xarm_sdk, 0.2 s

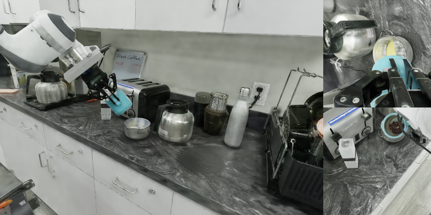R 502 55 180, 50 -40 -77, -68 36 -63, 15. Camera 128 -470 394, 74 58 -35, 64 -77 8
arm.set_servo_cartesian([502.2, 55.0, 179.6, -140.4, -5.5, -122.3])
arm.set_gripper_position(148)

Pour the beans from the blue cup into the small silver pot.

arm.set_servo_cartesian([512.7, 42.2, 186.1, -137.5, -8.0, -122.2])
arm.set_gripper_position(0)
